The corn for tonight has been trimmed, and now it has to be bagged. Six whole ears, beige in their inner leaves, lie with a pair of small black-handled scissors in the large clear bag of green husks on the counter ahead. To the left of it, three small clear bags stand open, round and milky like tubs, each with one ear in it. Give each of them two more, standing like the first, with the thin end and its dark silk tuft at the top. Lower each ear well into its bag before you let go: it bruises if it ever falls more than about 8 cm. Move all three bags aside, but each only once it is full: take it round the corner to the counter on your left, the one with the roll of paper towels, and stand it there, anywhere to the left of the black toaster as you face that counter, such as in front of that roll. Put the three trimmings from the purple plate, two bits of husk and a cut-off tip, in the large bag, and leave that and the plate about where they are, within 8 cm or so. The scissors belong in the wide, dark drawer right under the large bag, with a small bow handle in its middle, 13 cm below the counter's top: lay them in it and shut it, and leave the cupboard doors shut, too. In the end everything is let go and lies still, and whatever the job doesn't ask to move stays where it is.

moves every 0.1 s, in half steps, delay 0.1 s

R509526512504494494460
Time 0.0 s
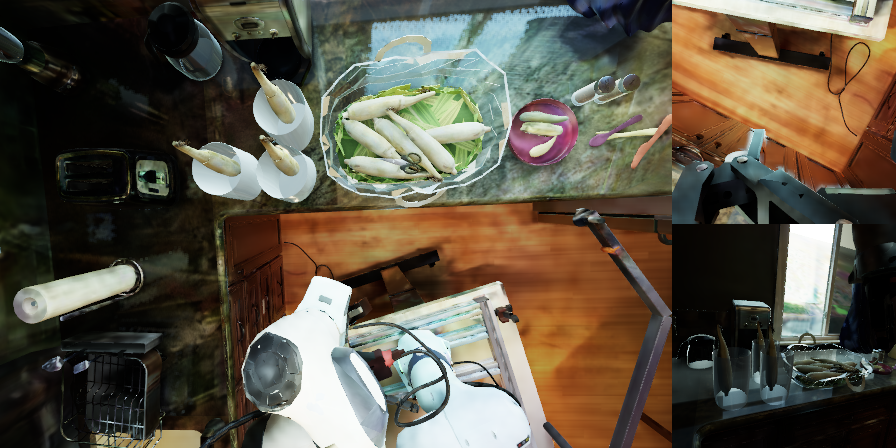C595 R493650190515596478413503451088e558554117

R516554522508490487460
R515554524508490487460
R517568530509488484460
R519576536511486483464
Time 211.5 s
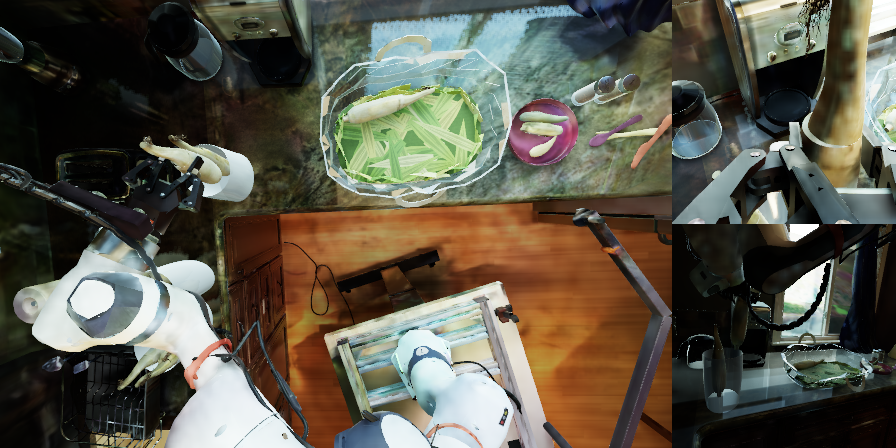C595 R419632276530545584593507463041e502573165

R468488516509498490490
R468488516509498490490
R469488515510498492490
R474488516509498495490
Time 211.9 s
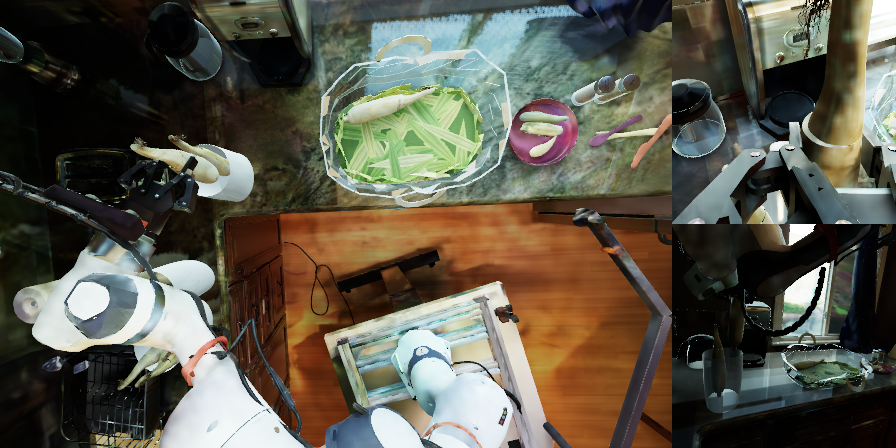C595 R416632276530543585594504465041e500575166

R480488516509500495490
R485486516507500495490
R487484517507500495490
R489484517507500495490
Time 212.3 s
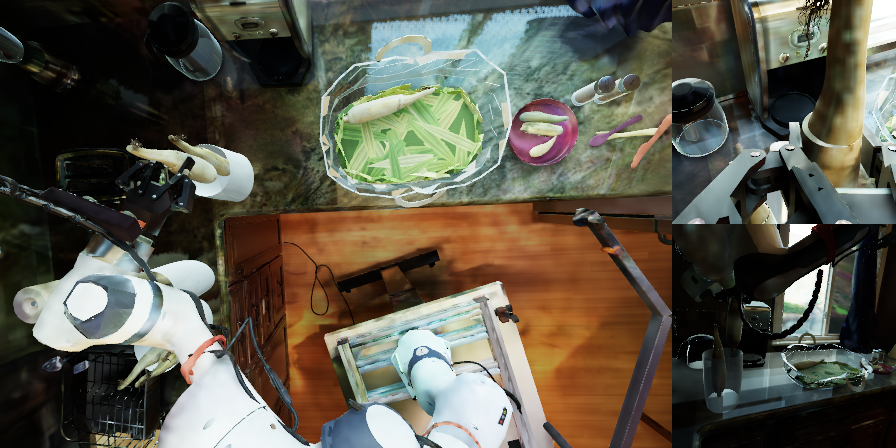C595 R415632276529542586594504466041e499576166

R489486517508500497490
R490490512506502498490
R491496510
R493498505
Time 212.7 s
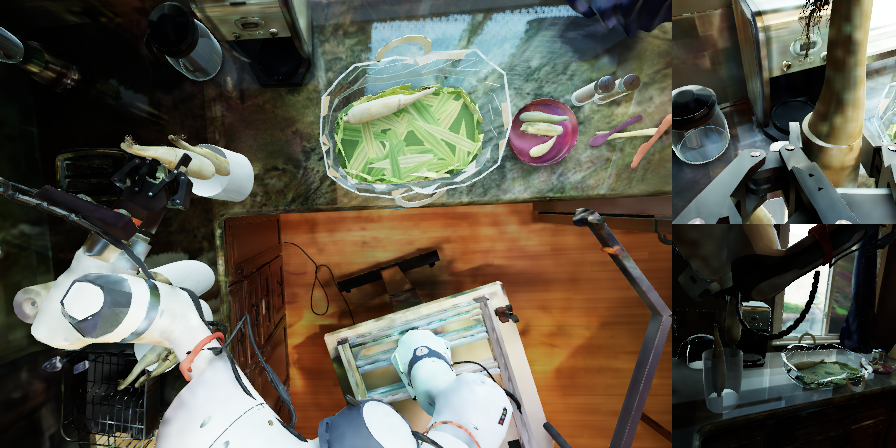C595 R414631277530539587594504466041e498577166

R496500501
hold
hold
hold
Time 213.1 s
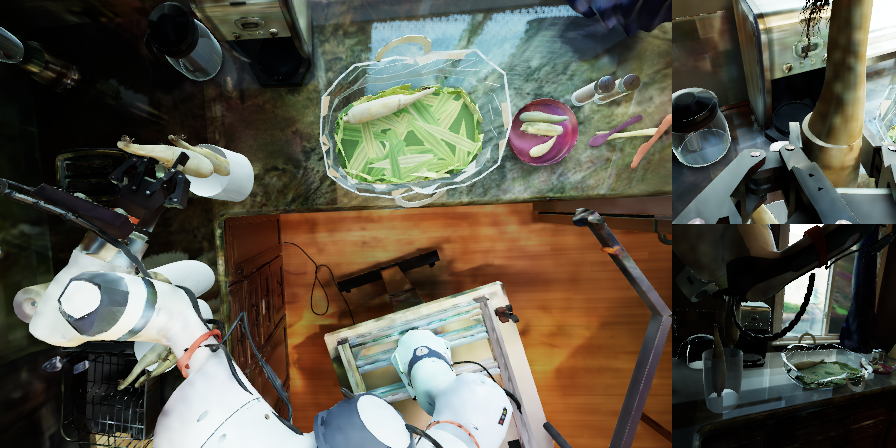C595 R413631278531538587594504465041e497579167

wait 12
R501512496502488499490
R498526494506476498490
R495556493506470500490
R499580492505470502490
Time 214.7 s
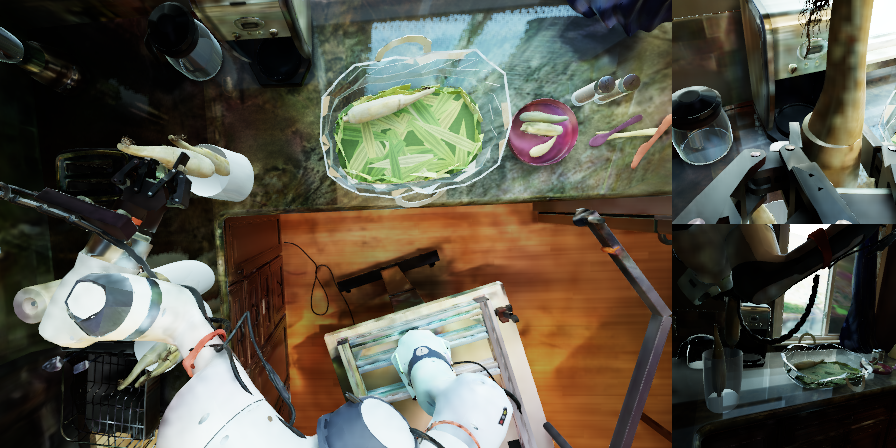C595 R413632278527536589596502471041e498577166

R504580492504476505490
R505586496503484508490
R506588498502490510490
R503580501500494511490
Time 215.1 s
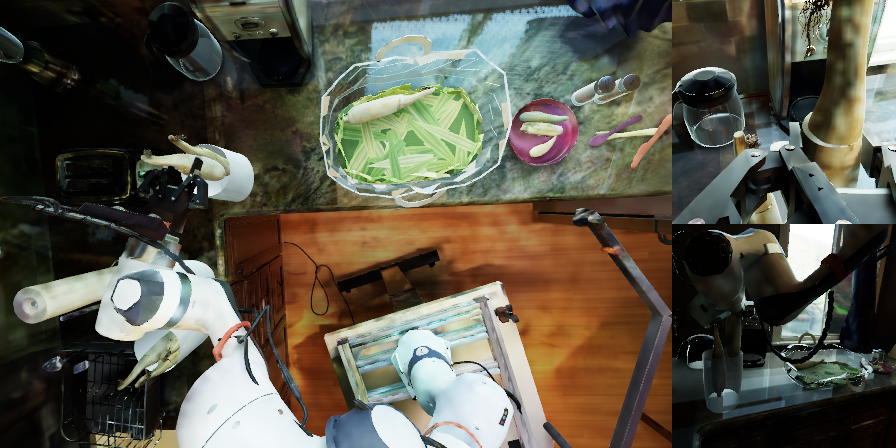C595 R413644276517534592598501481041e500575166

R500586506500496511490
R495590510500498513490
R494590513502498512490
R492570513502498510490
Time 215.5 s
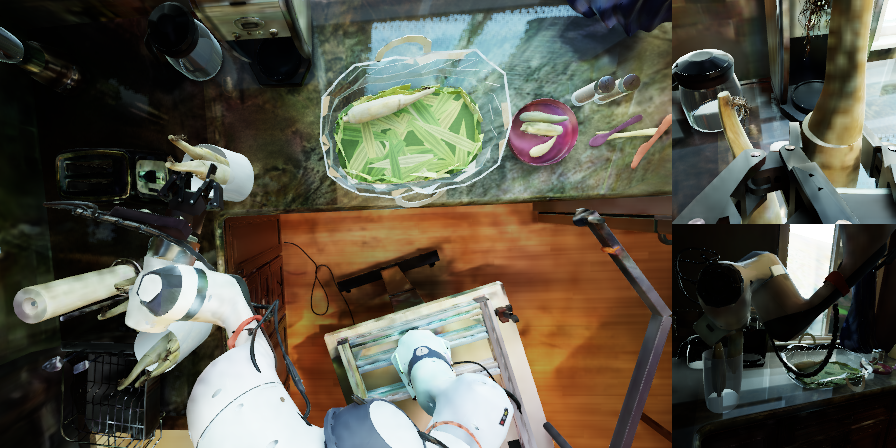C595 R415655275515535592598504482041e499577167

R490560514501498508490
R490550512501498508490
R490546512501498508490
R490544512501498508490
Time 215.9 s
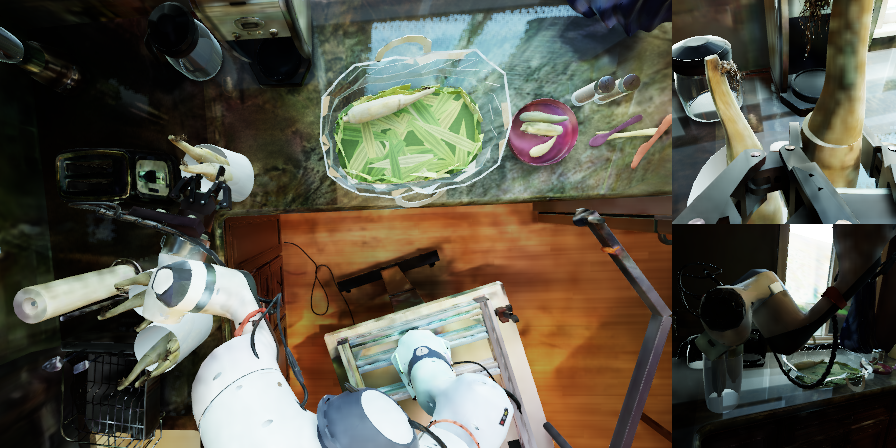C595 R415664275515535592598505482041e497579168

R490540514501498508490
R490536514501498508490
R490534514501500508490
R490534514501500508490
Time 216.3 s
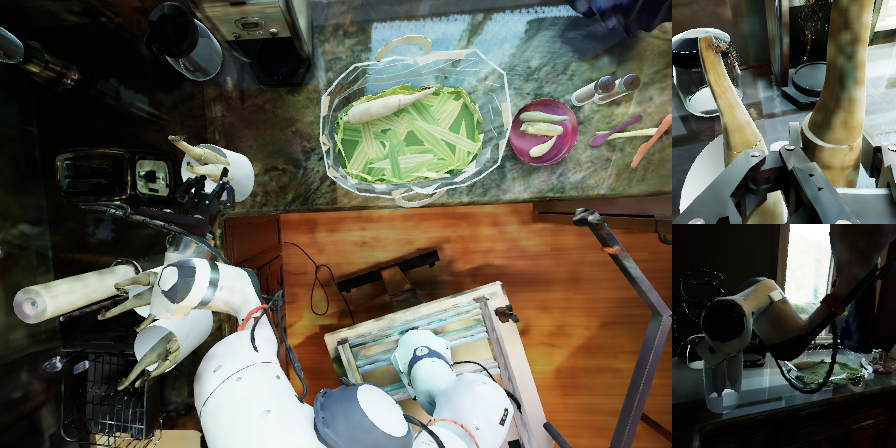C595 R415668275514536592598506483041e496581169

R490534514501500508490
R490530514501498508490
R488524515500498506490
R488518515500498506490
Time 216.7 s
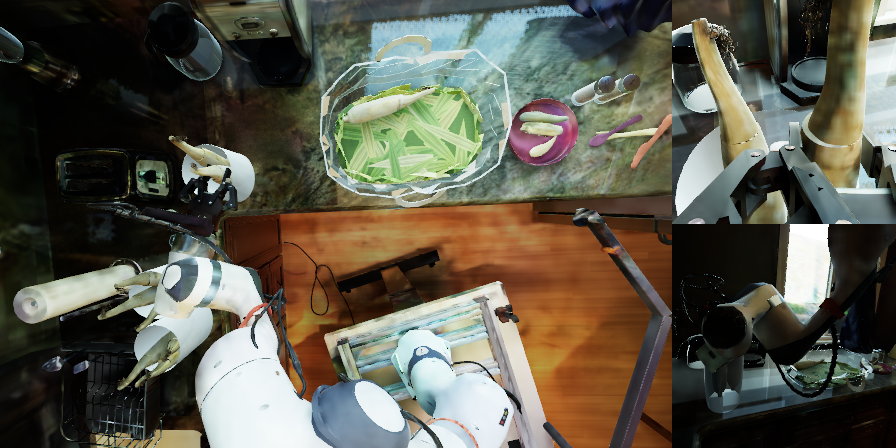C595 R416670275514536592598507482041e495582169

R488514515502498506490
R488512515502498506490
R488512515502498506490
R490512512
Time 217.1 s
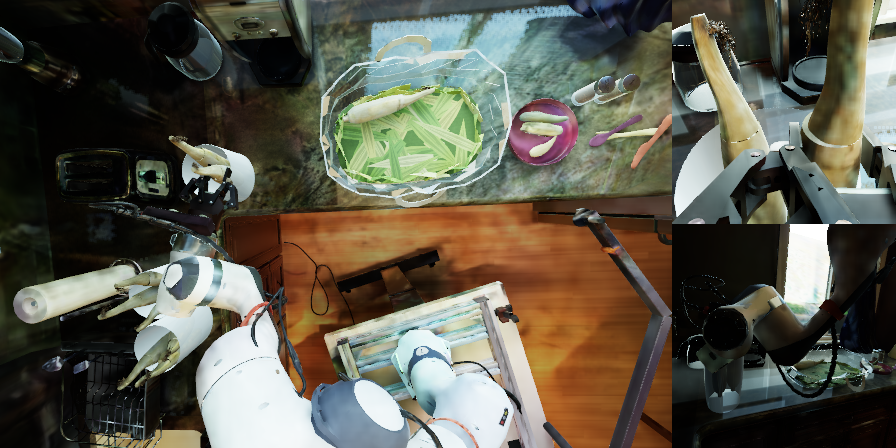C595 R415671275513536592598507483041e495582170

R488506509
R489502504
R491500499
R495502498
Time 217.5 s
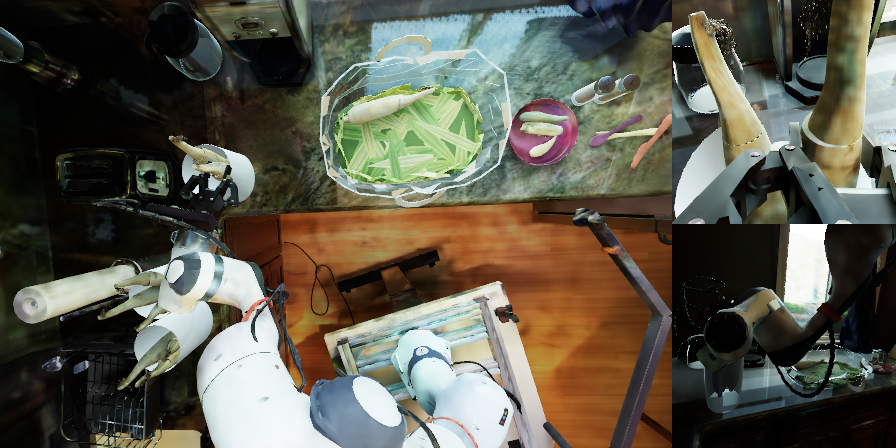C595 R415672277512536593598509483041e494583170

hold
hold
R504498501
R504498501
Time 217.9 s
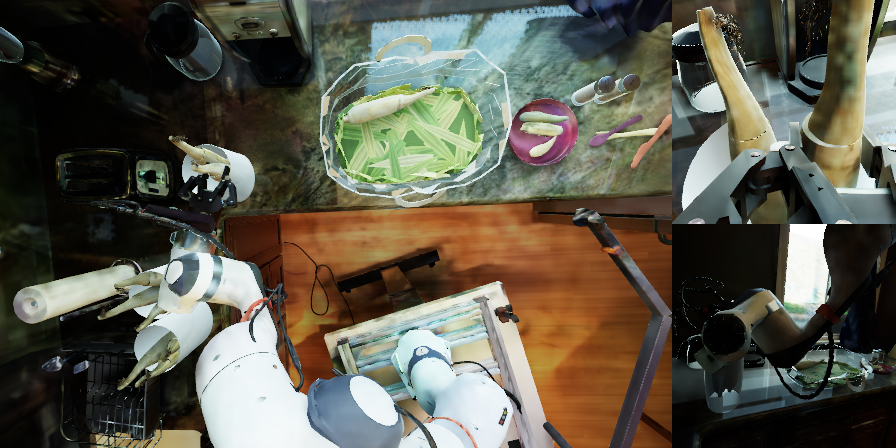C595 R414673277512535593598509484041e493584170

R504498501
R504498499
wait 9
R504498499498502501517
R504498499498502501517
R504498499498502501517
R504502499498502501510
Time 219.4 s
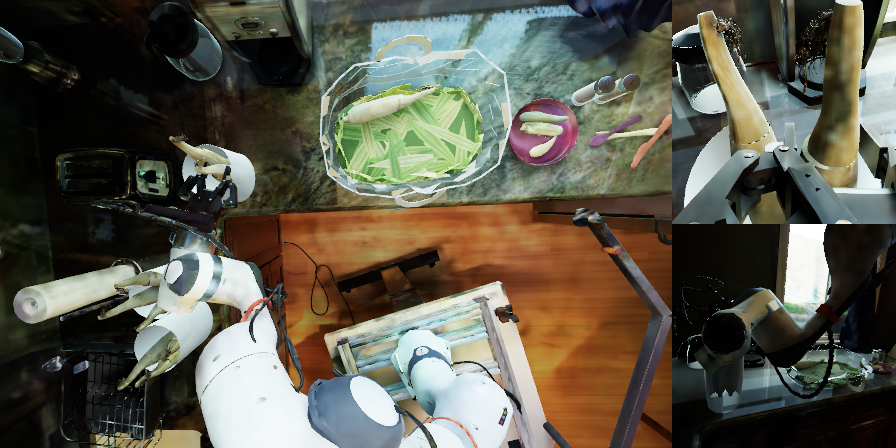C595 R414672277512535593598510484052e494584170

R504508499
R504510499
R504510499
R502508499
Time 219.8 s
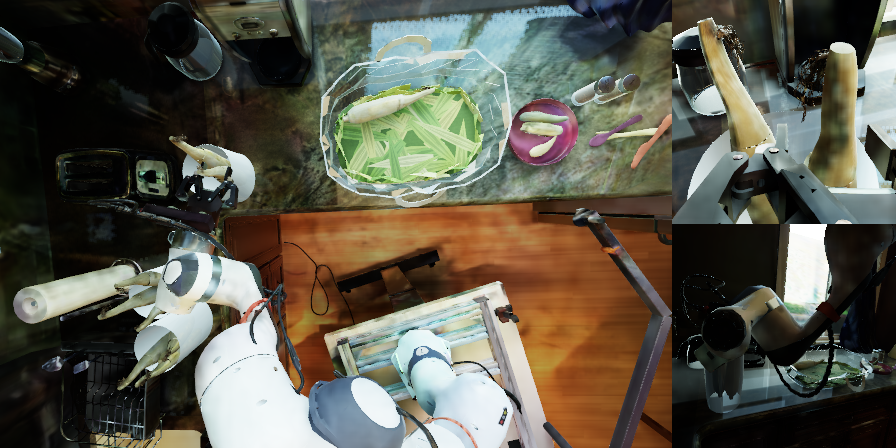C595 R414672277512536593598511483058e494584170

R502506499
R500504500
hold
hold
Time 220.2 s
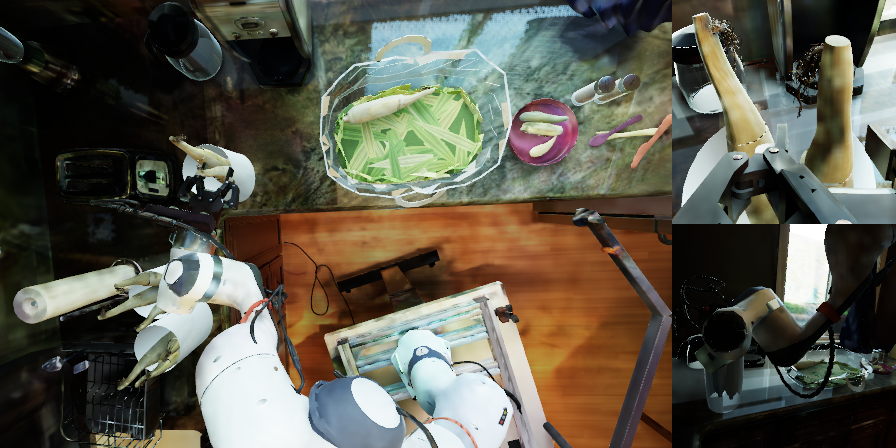C595 R414672276513536592598510483058e494584170

R495490474
R491480446
R492476441
R496464423
R500456413
R506450404500500500500
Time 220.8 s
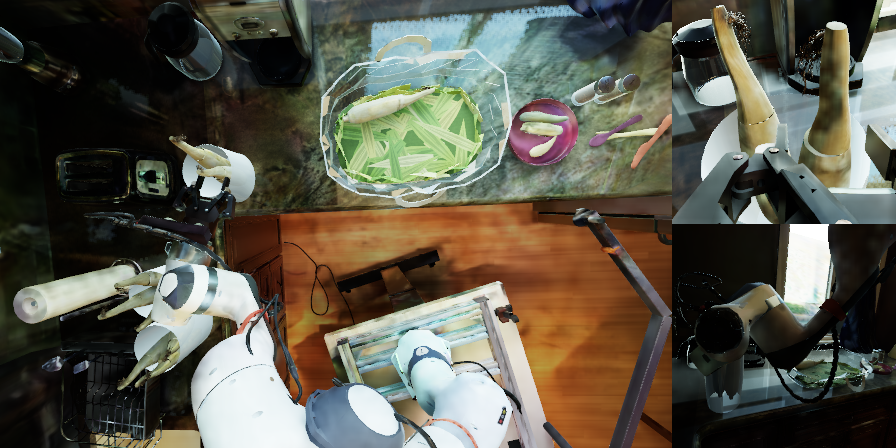C595 R412671269512537592598510483058e494582167

R510456422
R542474453495504508500
R575490484489508517500
R599504503485510523500
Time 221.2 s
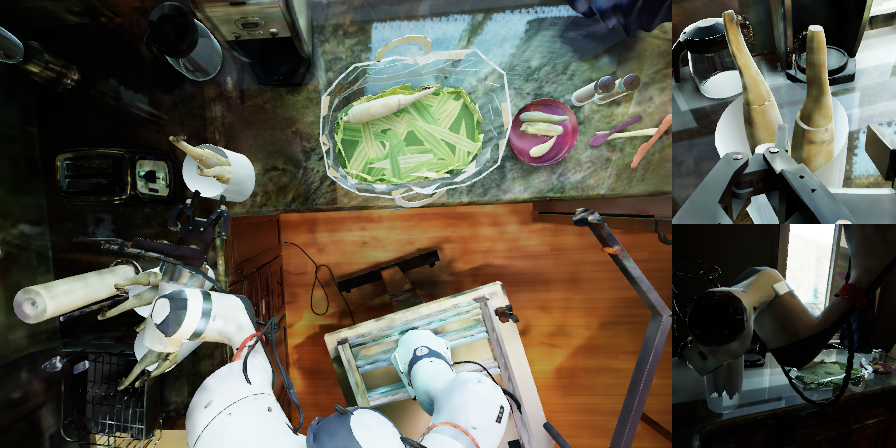C595 R413667259513538592598511482058e497576163

R580504505487506522500
R581508507485506524500
R583510506484506527500
R590516508482508528500
